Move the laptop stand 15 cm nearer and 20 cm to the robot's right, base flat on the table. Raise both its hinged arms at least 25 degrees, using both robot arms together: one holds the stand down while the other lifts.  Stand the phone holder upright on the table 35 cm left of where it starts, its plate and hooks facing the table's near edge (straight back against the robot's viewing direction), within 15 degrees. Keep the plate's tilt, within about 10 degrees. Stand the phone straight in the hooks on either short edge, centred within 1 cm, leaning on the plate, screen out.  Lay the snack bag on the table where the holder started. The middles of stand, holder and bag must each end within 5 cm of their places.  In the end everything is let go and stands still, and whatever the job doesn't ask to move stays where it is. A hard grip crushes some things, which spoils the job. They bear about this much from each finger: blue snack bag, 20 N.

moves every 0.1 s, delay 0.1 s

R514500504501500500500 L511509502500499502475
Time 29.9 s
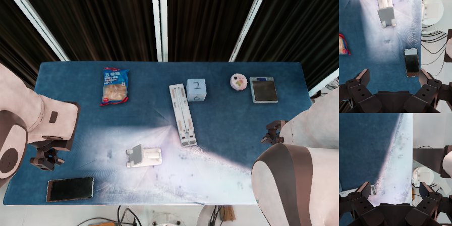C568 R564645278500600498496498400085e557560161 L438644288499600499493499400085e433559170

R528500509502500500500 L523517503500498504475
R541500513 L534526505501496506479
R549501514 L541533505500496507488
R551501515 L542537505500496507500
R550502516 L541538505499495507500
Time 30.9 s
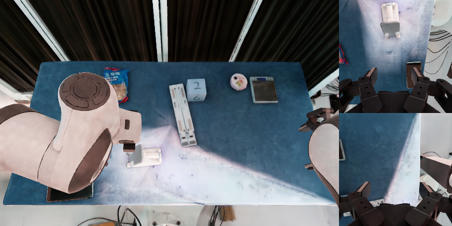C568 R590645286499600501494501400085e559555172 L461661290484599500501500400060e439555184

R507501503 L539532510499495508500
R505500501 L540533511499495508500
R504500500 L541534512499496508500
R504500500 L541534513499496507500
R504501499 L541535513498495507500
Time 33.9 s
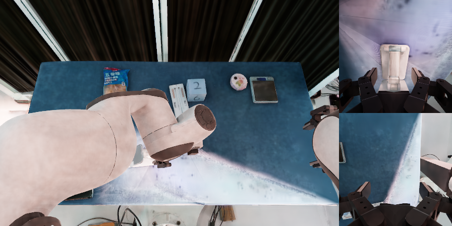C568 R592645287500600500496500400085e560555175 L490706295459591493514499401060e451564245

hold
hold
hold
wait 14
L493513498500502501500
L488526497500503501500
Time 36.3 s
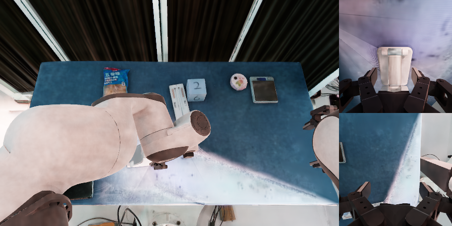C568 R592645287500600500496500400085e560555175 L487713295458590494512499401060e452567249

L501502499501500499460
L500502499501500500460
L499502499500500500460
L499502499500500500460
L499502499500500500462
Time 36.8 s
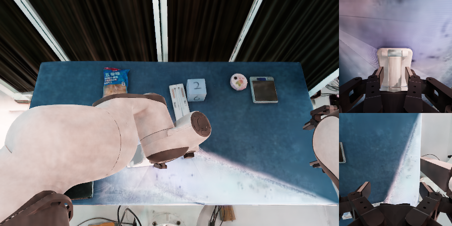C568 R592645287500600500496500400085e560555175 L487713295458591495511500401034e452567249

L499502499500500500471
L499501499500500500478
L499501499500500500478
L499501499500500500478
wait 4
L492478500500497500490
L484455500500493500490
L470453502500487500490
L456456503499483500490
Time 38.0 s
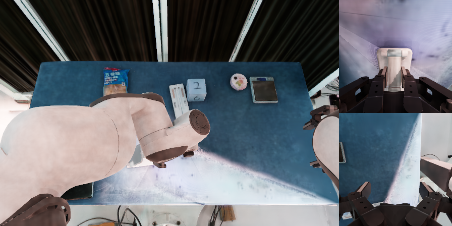C568 R592645287500600500496500400085e560555174 L486711296459591494516500401022e451566248

L447467501499481501490
L444479498498480501490
L445486496497480500490
L448489496497479500490
L451489497498479499490
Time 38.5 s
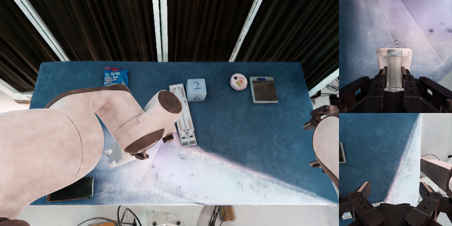C568 R592645287500600500496500400085e560555174 L468704298461591484539501408022e445561241

L453489498498478499490
L454489499499478499490
L455489499499478499490
L455489499500477499490
L456489499500477499490
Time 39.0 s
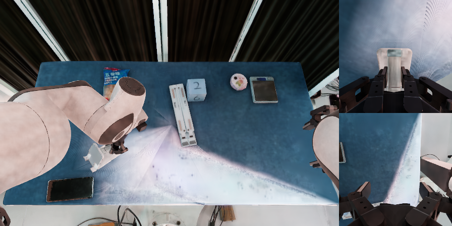C568 R592645287500600500496500400085e560555174 L449704299466590474562500422022e440560240

L456489499500477499490
L457489499500477499490
L458489500499477498490
L458489501499477498490
L459489503499477498490
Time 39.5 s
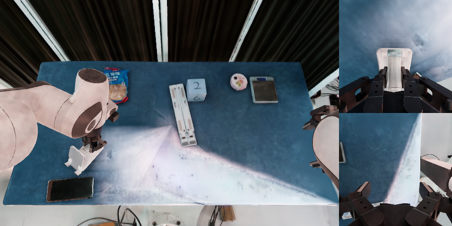C568 R592645287500600500496500400085e560555174 L430704299475590466582501442022e434560240

L459489505499477498490
L459490506499477498490
L460491506498477498490
L460493507498477498490
L460494508497477498490
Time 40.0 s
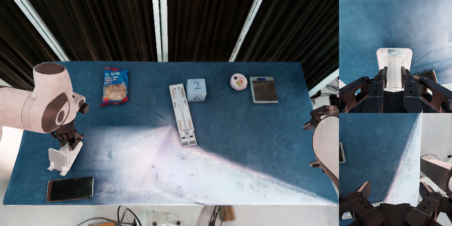C568 R592645287500600500496500400085e560555174 L412702300485591462594502467022e428560240

L460496509497477497490
L461496509497477497490
L475496508497483497490
L484506508497487497490
L493513507497491497490
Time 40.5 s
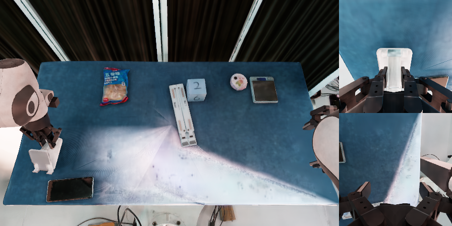C568 R592645287500600500496500400085e560555174 L395702301494591460600503492022e423562243

L498518507497492496490
L499516507498494496490
L500515508499495496490
L501513509500497497490
L503511509500498497490
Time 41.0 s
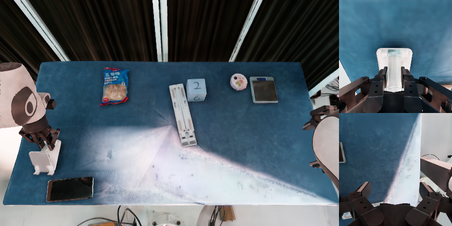C568 R592645287500600500496500400085e560555174 L393709300497590457600502498022e420566248

L504509509500498497490
L504508509500498497490
L504506509500498497490
L504506509500498497490
L503506508501498497490
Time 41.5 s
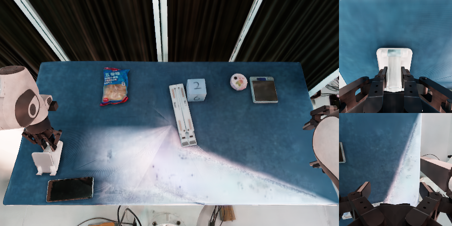C568 R592645287500600500496500400085e560555174 L393713301498590457600502499022e419568251

L503504508501498497490
L503502508501498497490
L503502508501498497490
L503502508501498497490
L503502508501498497490
L503502508
L503502508
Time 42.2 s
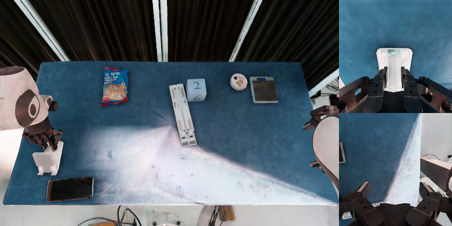C568 R592645287500600500496500400085e560555174 L393713301499590457600501500022e419568251

L503502507
L503502506
L503502505
L503502504
L503502503
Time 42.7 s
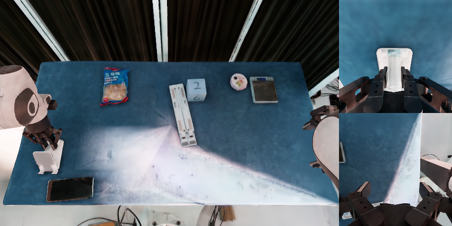C568 R592645287500600500496500400085e560555174 L393714302500591458600500501022e418569252

L503502503
L503502503
L503502503500501500526
L503501503500501500526
L503502503500501500526
L502500499499501500517
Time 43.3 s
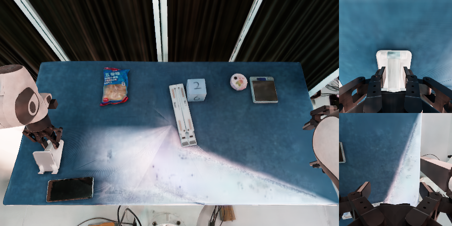C568 R592645287500600500496500400085e560555174 L393714303500591458600500501035e418569252

L500499495499501500509
L499497494
L499496495
L499496495
L499496495
L499496495
L499496495
L499496495
L499472499
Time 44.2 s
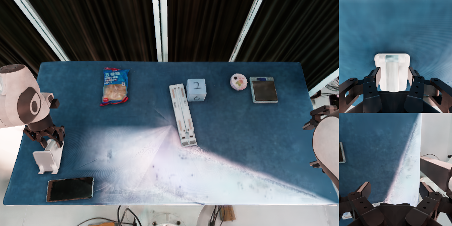C568 R592645287500600500496500400085e560555174 L394715304501591458600499500048e418570252

L499448503
L501426504504505500500
L503414504508510500500
L508436495513515499537
L512462483515519498537
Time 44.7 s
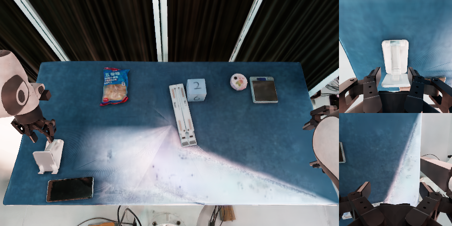C568 R592645287500600500496500400085e560555174 L392697305498592461600499495050e422563243

L514488474516521497533
L513503472517522497525
L511508472518523496516
L509506474519523495508
L508503475519522494500
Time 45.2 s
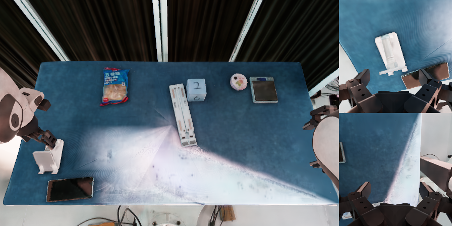C568 R592645287500600500496500400085e560555174 L396691298495598479595498468085e428554224

L508501476519522492500
L508499477518522491500
L509499478518522491500
L510499479517522490500
L511499480517522489500
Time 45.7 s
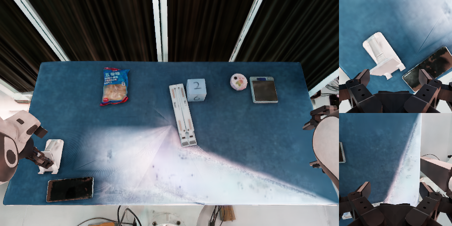C568 R592645287500600500496500400085e560555174 L398694288503600499581497442085e430552211

L512499481516522488500
L511499482516521488500
L511499483515521488500
L511499483514521487500
L511499483513522486500
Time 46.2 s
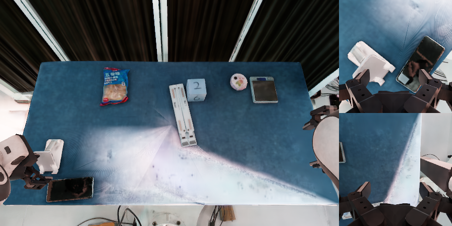C568 R592645287500600500496500400085e560555174 L401695279521597512561497421085e428552200

L512499483512522484500
L511498484511521484500
L510498484510521483500
L509500485508521483500
L506501487507521483500
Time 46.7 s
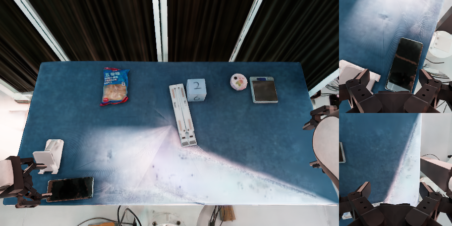C568 R592645287500600500496500400085e560555174 L407696269544589514535498406085e423553195

L504513490505519486500
L501524492502516489500
L498529494499513493500
L494532497497509497500
L491531500496506500500
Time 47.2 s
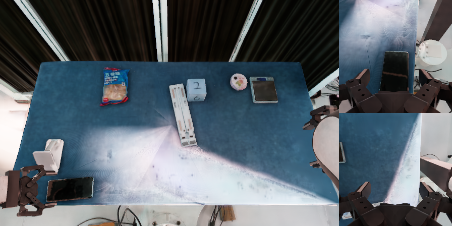C568 R592645287500600500496500400085e560555174 L413699264562578511515502401085e420553205

L490528503497503501500
L490524504497502501500
L490520505
L491517505
L491514506
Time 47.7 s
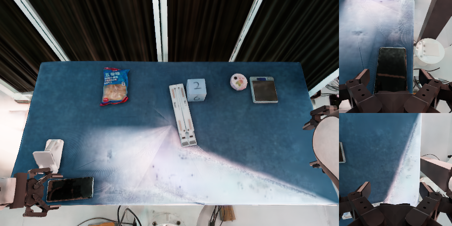C568 R592645287500600500496500400085e560555174 L414707263563577508511501401085e421555222

L492514506
L493514507
L493514507
L493512507
L492509506
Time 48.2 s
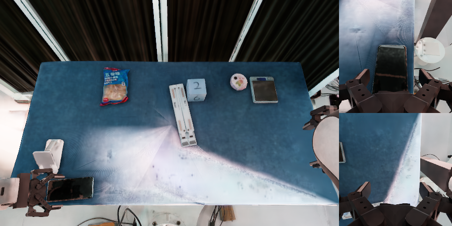C568 R592645287500600500496500400085e560555174 L414710263563577507511501401085e422556228

L491507506
L491506507
L492505507
L493505506
L496505503
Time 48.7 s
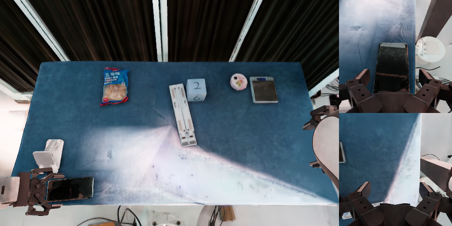C568 R592645287500600500496500400085e560555174 L413711264563577507511500401085e422557231

L498504501
hold
hold
hold
L501498501
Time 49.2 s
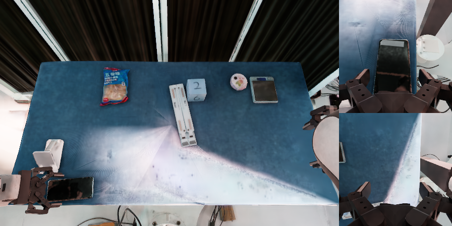C568 R592645287500600500496500400085e560555174 L412712264562578505510499401085e423558234

L501497501
L501497501
L501497501
L501497501
L501497501
L501497501
L501498500
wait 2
L501500498
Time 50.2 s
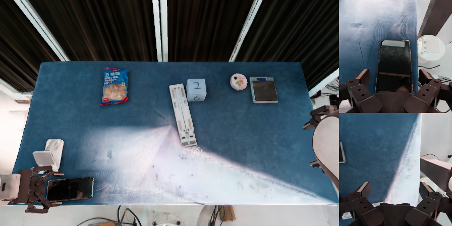C568 R592645287500600500496500400085e560555174 L412712265562578506510500401085e423558234

L501500497
L500500498
hold
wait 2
L507512501
L516524502500501500500
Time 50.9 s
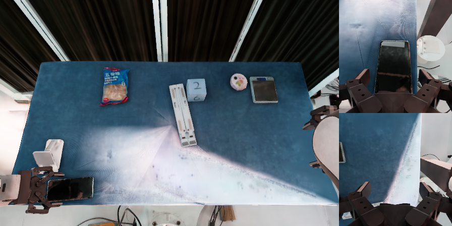C568 R592645287500600500496500400085e560555174 L412712265563578506511500401085e423558234

L521532502
L515531498499504501500
L506525495498504502500
L498518496498503502500
L494513500499502503500
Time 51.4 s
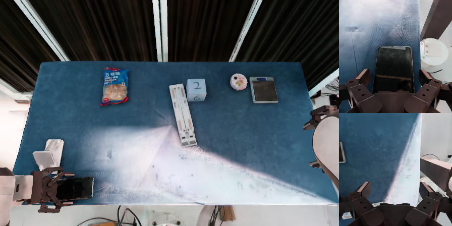C568 R592645287500600500496500400085e560555174 L419717265564576507511500401085e424561241

L494510503500502503500
L494510503500502502500
L495509502499502502500
L496508500
L498505499499501501460
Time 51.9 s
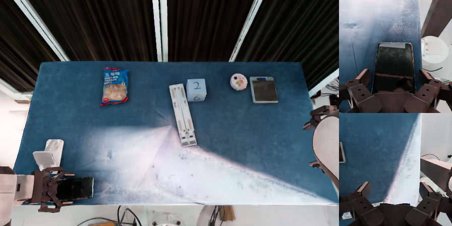C568 R592645287500600500496500400085e560555174 L418719266563577506510500400085e425562243

L499503499500501500460
L500500500500500500460
L500497500500500500460e500498496
L502498499499501500460
L502498499499501500460
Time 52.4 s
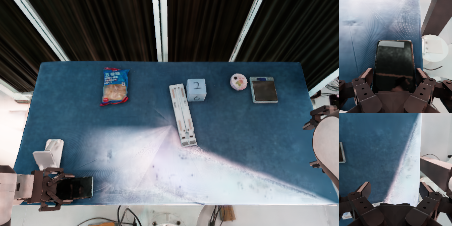C568 R592645287500600500496500400085e560555174 L417720266563577506510500400073e425563245

L502498499499501500460
L502498499
L502498499
L502498499
L502498499
R494504504501503500500 L500484501499505502490
R488509509501507500500 L498469502499509503490
R482513512500509500500 L496454506500511504490
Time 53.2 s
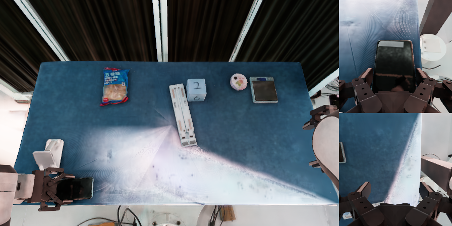C568 R592645287499600500494500400085e560555175 L417719265562578502505498400073e425562243

R483513511499508499500 L498454510503507503490
R479518515499510499500 L499448513505509504490
R476521519499512499500 L500447511505513505490
R480519516499510499500 L503457506504510504490
R477521518498511499500 L504464507506512506490
